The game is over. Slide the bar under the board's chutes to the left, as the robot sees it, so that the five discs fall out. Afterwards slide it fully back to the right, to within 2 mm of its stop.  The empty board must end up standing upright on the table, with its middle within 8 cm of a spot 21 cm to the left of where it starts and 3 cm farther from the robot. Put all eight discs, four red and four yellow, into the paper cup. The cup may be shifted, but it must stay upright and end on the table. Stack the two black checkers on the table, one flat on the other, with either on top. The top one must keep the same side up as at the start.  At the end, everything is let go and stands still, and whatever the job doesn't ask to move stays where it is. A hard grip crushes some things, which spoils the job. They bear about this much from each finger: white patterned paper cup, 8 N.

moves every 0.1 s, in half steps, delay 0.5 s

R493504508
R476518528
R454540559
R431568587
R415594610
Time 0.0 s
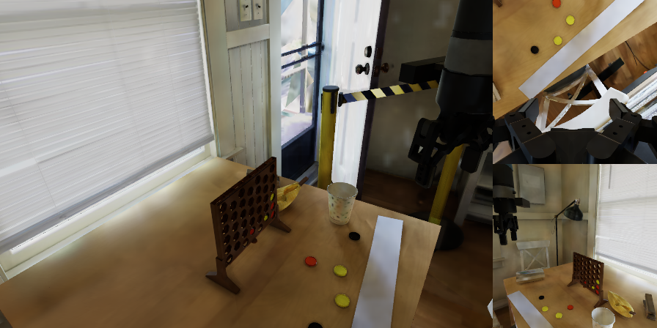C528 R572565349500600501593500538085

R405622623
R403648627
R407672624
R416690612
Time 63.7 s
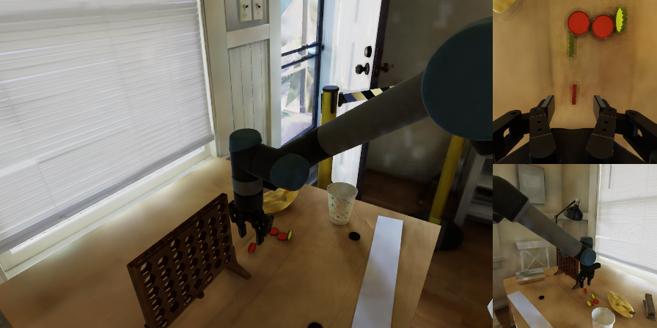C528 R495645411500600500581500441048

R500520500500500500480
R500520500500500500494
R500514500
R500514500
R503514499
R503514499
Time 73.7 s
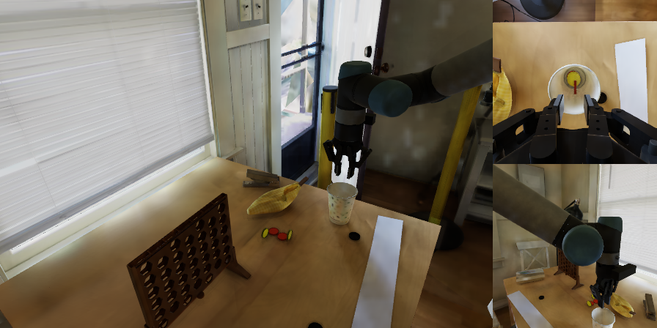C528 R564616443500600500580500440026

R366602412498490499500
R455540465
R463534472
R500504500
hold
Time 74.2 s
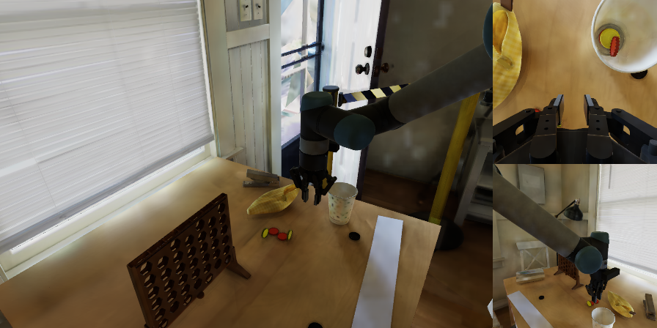C528 R534636431500600500585500447026

R500504500
hold
hold
hold
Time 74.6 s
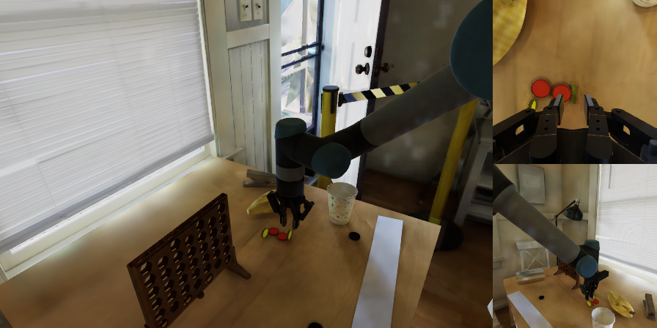C528 R522644423500600500586500450026

hold
R500510500
R500516500
R500522500
R503520499
R503520499
R503514497
R503514497
R503512497
R503514497
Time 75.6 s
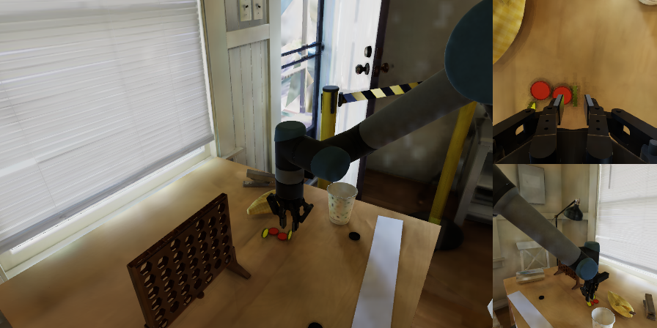C528 R522647423500600500586500450026

R503514497
R503512497
R503512497
R503510497
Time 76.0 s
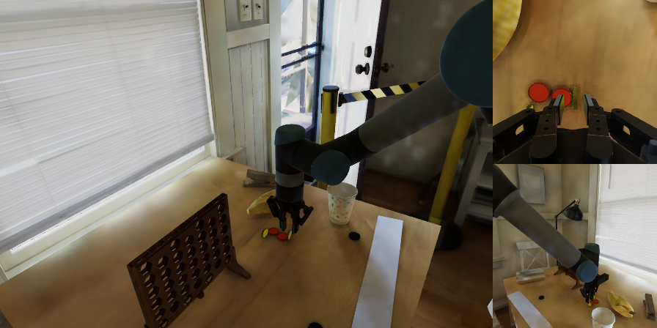C528 R522649423500600500586500450026

R503512497
R503510497
R503508497
R503504497
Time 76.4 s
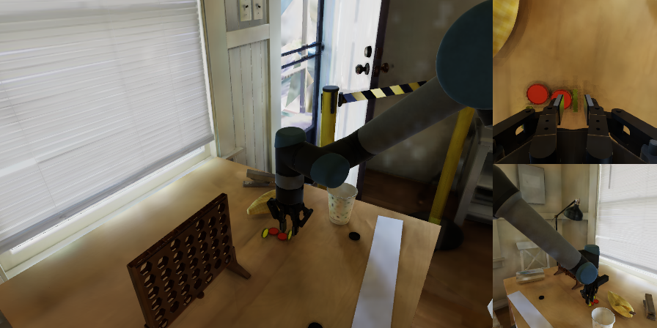C528 R522650423500600500586500450026

R503504497
R503502499
R503502499500500500474
R501500498500500500474
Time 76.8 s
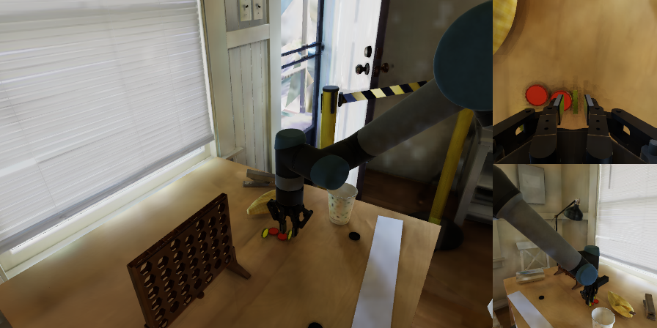C528 R522651423500600500586500450026

R500500500500500500475
R500496500500500500490
R500486500502500501494
R500478500502500501494
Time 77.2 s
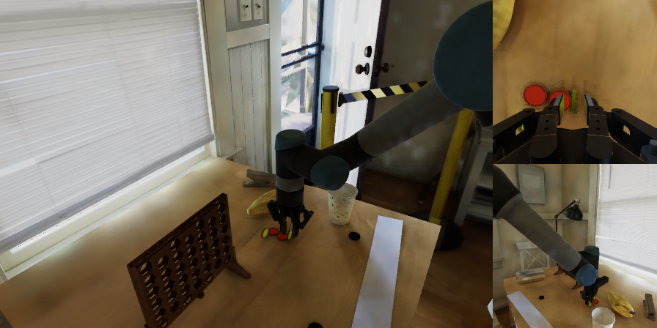C528 R522652423500600500586500450025

R497480501500500500494
R497488501
R497494501
R497496501
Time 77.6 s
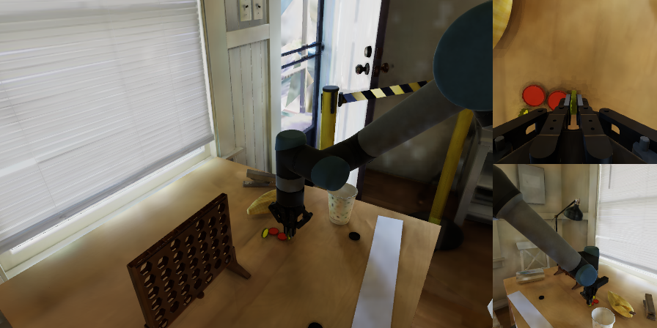C528 R522652423500600499586500450006

R497496501
R499496502
hold
hold
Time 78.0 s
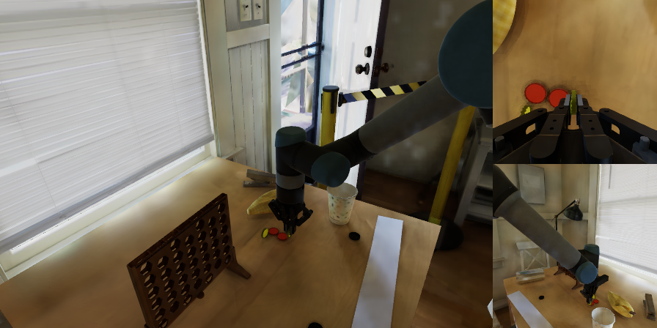C528 R522650423500600499586500449006

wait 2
R521474519502502501494
R579414561502506501494
R654342603500512500494
R708300612500516500494
R646364569500512500494
R629384545500510500494
R591424523498506499494
R579434521
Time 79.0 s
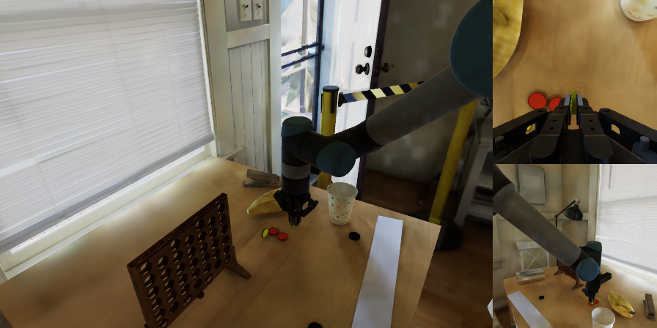C528 R530640429500600500585500448006

R522484505
hold
hold
hold
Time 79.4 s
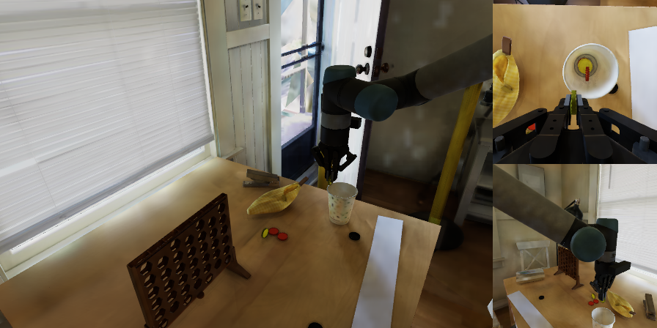C528 R558615442500600500581500442006

R498514499
R497526497
R497536495
R496536492
R496538492
R494534492
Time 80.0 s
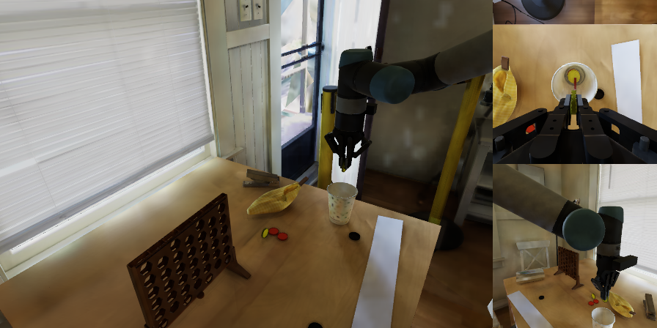C528 R564609444500600500580500440006

R496534492
R494534492
R494538492
R494540492
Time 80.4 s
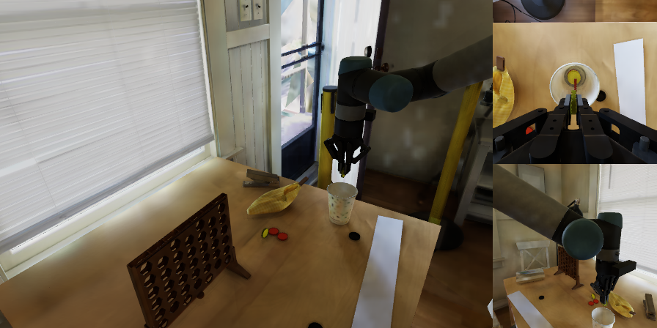C528 R563614443500600500580500440006

R495540490
R497536491
R496534492
R497536495
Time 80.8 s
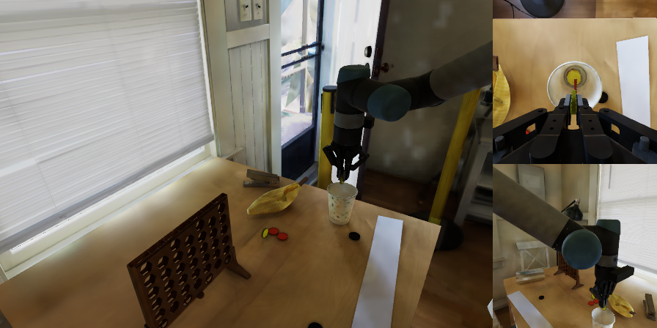C528 R563619442500600500580500440006

R499538497
R499534496
R499528496
R499520496500500500514
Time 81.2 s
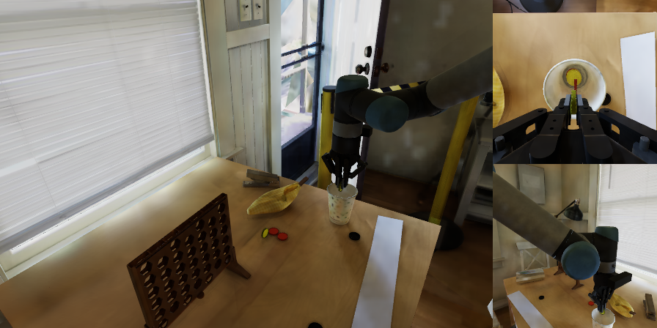C528 R562625441500600500580500440006

R499514496500500500507
R499508496500500500507
R499506496
R499492497
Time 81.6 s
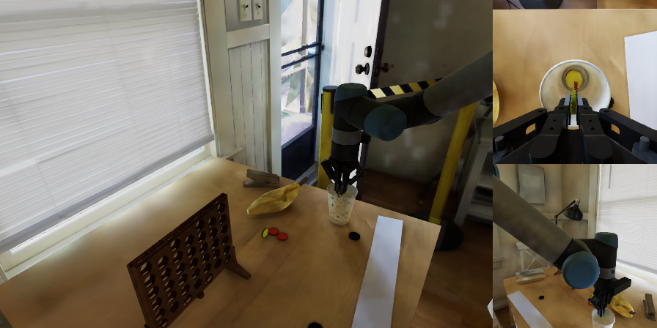C528 R562630441500600500580500440006

R499480497
R499468497
R498466499
R497464501
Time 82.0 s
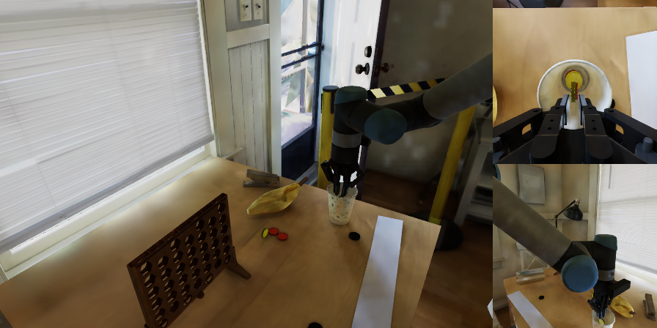C528 R562631441500600501580501440013

R499462502
R499464502
R503468509500500500513
R509472518500500500513
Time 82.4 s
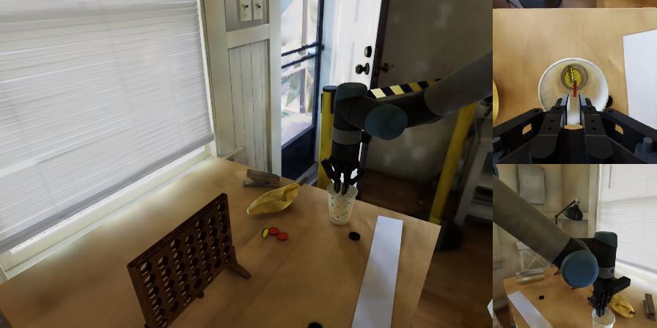C528 R562628441500600500580500440013

R514474523500500500512
R510482516
R504488508
R499494502
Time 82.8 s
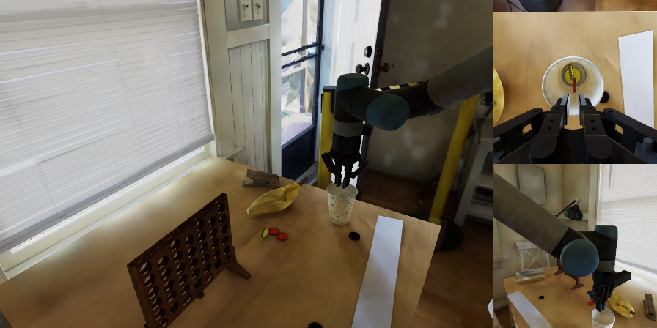C528 R562623441500600500580500440013

R499494502
R499496502
R499496502
hold
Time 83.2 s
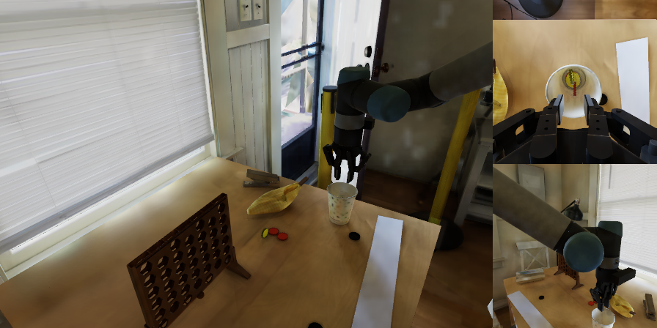C528 R564620443500600499580499440026

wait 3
R466510500
R378544489
R269590463
R314576465
R294594435
R300600416
R323590423
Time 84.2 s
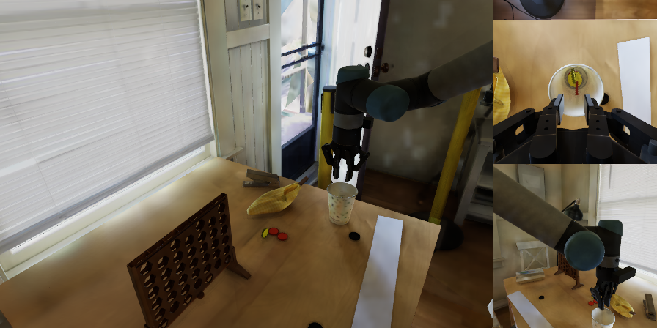C528 R560620443500600500580500440026

R400556445
R467524477
R474520481
R501508496
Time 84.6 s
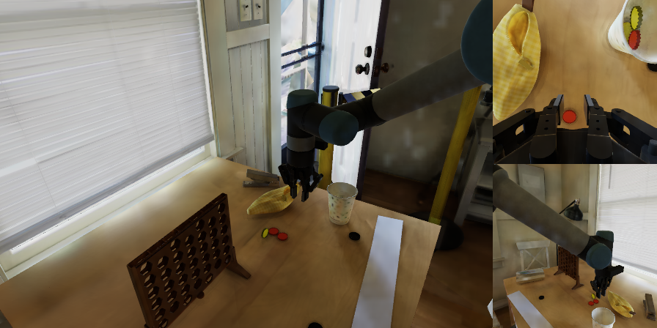C528 R524634436500600500580500440026

R501506498
R501506498
R501504498
R501504498
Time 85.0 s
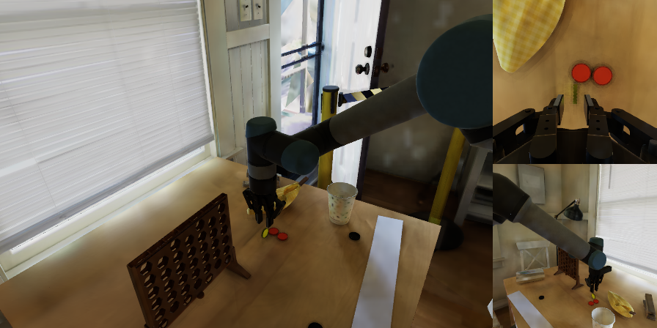C528 R504644426500600500580500440026

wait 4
R501510498
R501516498
R501522498
R500520500
R502518501
R500512500
R501510498
